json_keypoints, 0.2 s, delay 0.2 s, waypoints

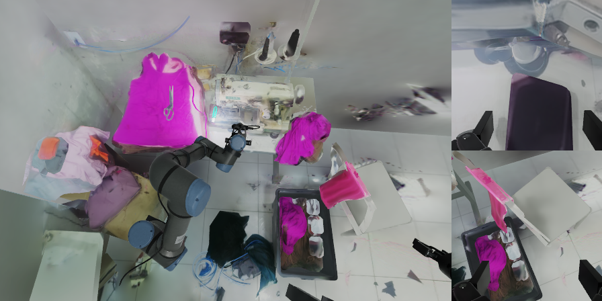R 378 -536 409, 47 1 -88, -1 -100 -1, 88. L 657 275 15, 41 12 -91, 27 -96 0, 87. Camera 100 116 1325, 34 14 -93, 39 -92 0
{"right": {"points": [321.7, -536.9, 515.2, 378.8, -482.2, 410.1, 377.8, -589.8, 408.7]}, "left": {"points": [607.9, 261.3, 124.1, 671.5, 223.6, 15.5, 642.1, 326.7, 15.4]}}

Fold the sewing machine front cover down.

{"left": {"points": [602.7, 259.1, 140.6, 666.1, 221.0, 31.9, 636.5, 324.5, 31.6]}}
